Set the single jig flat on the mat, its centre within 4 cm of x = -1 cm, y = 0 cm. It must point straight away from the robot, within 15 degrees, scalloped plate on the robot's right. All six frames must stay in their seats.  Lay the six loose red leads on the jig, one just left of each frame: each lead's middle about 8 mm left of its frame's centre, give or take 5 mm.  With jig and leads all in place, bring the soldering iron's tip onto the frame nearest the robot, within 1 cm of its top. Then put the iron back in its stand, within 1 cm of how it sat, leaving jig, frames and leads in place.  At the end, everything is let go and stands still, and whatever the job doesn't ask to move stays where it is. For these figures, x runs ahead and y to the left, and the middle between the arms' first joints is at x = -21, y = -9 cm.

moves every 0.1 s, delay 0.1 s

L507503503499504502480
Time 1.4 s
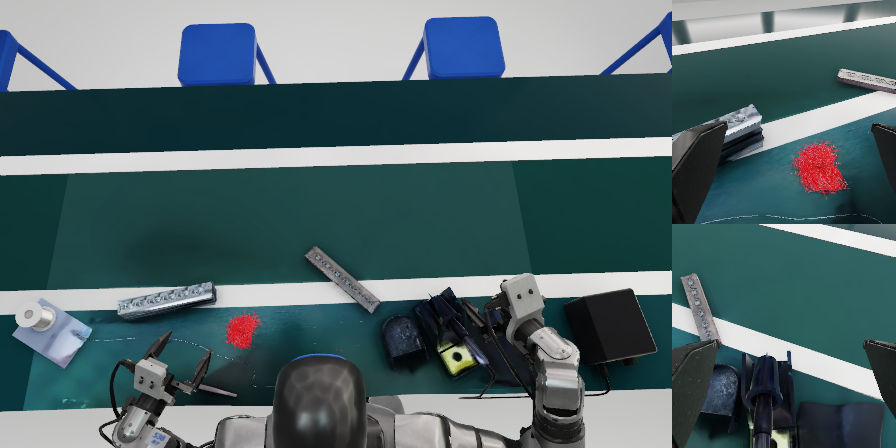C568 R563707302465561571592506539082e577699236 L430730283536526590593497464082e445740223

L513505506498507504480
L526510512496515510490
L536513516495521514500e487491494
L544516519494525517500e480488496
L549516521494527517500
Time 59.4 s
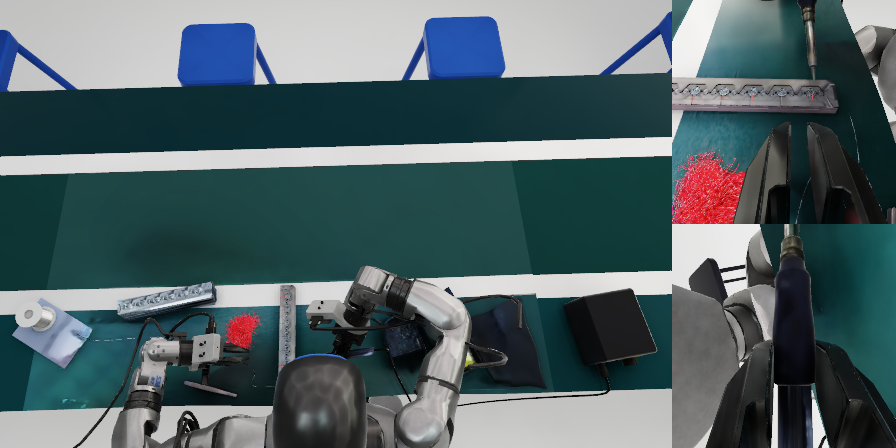C568 R498751275467570437526571565019e544702288 L454752278588547503504499400009e418714235

R502504500
R505509501
R505511501
R505511500
R503509500
R502509500
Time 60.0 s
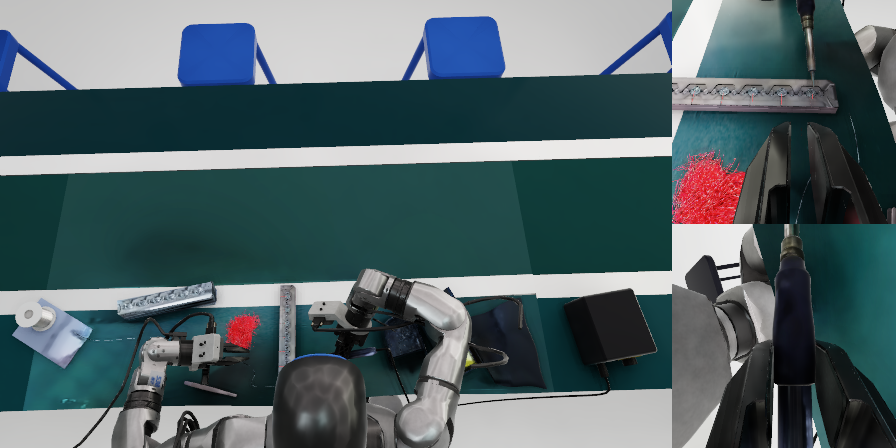C568 R499754275467570437525571566019e544703288 L454752278588547503504499400009e418714235

R501506501
R500504500e499497501
R500502500
hold
hold
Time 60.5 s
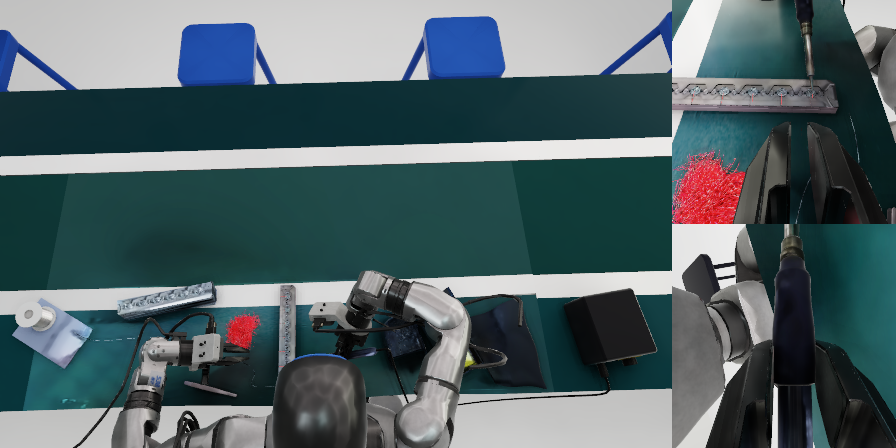C568 R499756276468570437525571566019e544703288 L454752278588547503504499400009e418714235

hold
hold
hold
hold
hold
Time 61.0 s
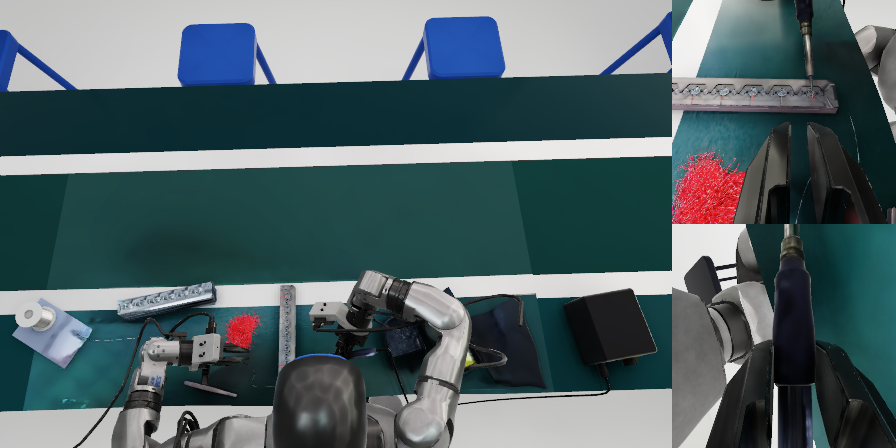C568 R499756276467570437525571566019e544703288 L454752278588547503504499400009e418714235

hold
R502487500
R503474500
R513466498500504500490
R522466496499509500490
R538476494498517500490
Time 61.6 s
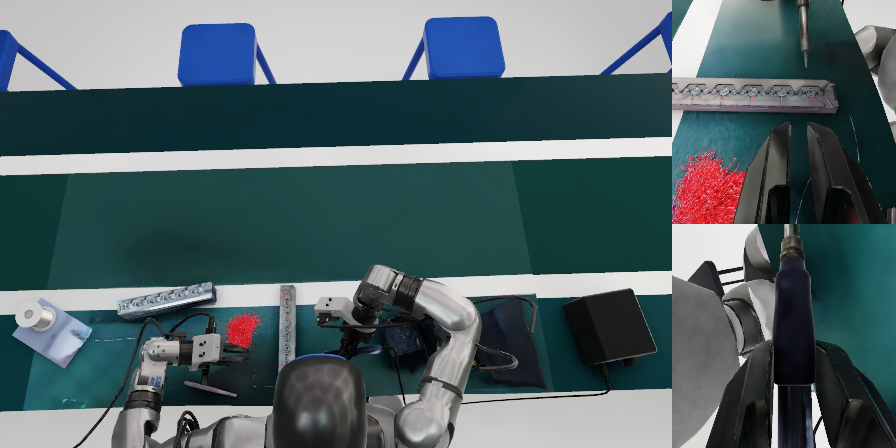C568 R503748277464571439530570565019e550698286 L454752278588547503504499400009e418714235

R545484492498522500490
R552489490498525499490
R550489490499525500490
R554486489499525500490
R559486490500525499490
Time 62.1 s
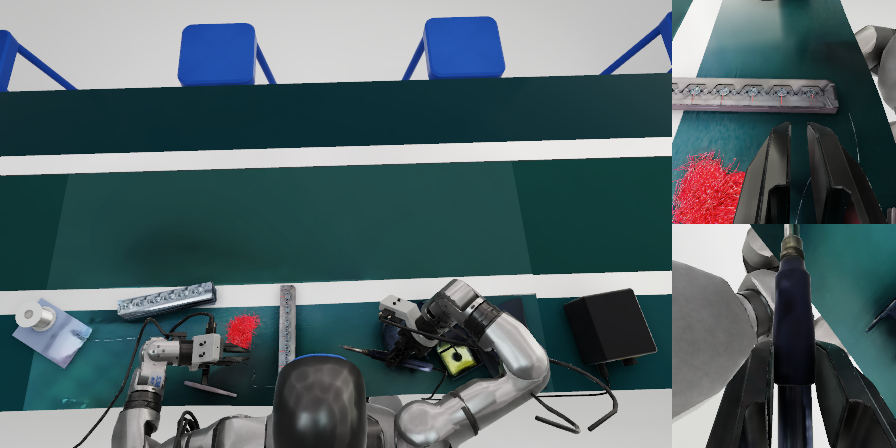C568 R526741273444570456554571544019e570689267 L454752278588547503504499400009e418714235

R561483487500523499490
R561481485499521499490
R563480483498521498490
R567480483498523497490
R554488490497527497490
